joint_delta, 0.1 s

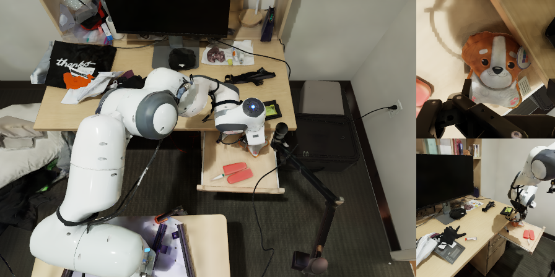R joints -14 56 -31 -100 65 154 42, 476 -490 21, 20 -16 -97, 74 -62 25, 88. Camera -67 -272 1080, 45 -2 -89, -4 -100 0

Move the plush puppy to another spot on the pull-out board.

R504479511457543547487501
